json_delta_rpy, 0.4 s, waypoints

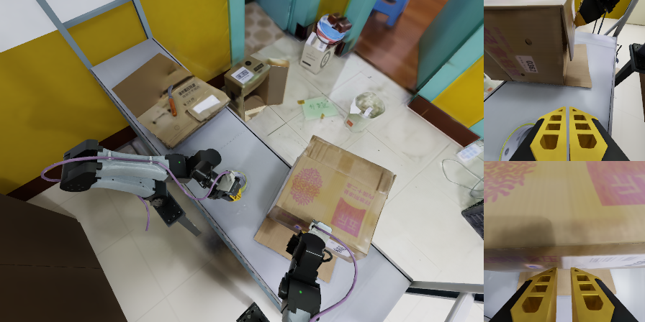R 287 -164 156, 68 21 -70, 29 -96 -1, 13. L 212 86 129, 34 -79 -51, -91 -41 1, 0. Camera 63 -106 914, 29 33 -90, 75 -66 0

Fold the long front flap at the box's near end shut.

{"right": {"position": {"x": 7.1, "y": -0.7, "z": -14.5}, "rotation": {"roll": -0.2, "pitch": 1.6, "yaw": -0.5}, "grip": 0.13}, "left": {"position": {"x": -0.2, "y": 0.0, "z": -0.1}}}
